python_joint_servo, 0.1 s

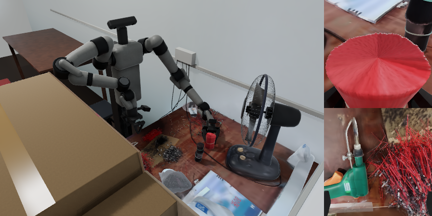R joints -54 74 -74 -141 -8 58 -57, 313 -192 179, 4 -2 -100, 100 -1 4, 89. L joints -19 23 -20 -54 19 -15 -46, 583 156 46, 58 -74 -35, -78 -62 1, 56. Camera 1103 -692 942, -61 55 -56, 67 74 0
right.servo_j([-0.948, 1.291, -1.299, -2.461, -0.133, 1.011, -0.990])
right.gripper.move(0.089)
left.servo_j([-0.333, 0.406, -0.358, -0.946, 0.329, -0.267, -0.797])
left.gripper.move(0.056)

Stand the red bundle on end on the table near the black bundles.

left.servo_j([-0.338, 0.376, -0.333, -0.902, 0.288, -0.294, -0.813])
left.gripper.move(0.015)
